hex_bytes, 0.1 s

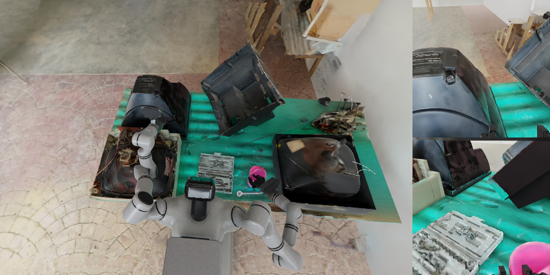R 282 1234 400, -43 57 70, 85 0 52, 27. L -212 1013 686, 19 59 78, 97 -2 -22, 62. Camera 1379, 1 88 48, 100 -1 0

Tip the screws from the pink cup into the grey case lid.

8038007F48008008008A9800800800800800800000
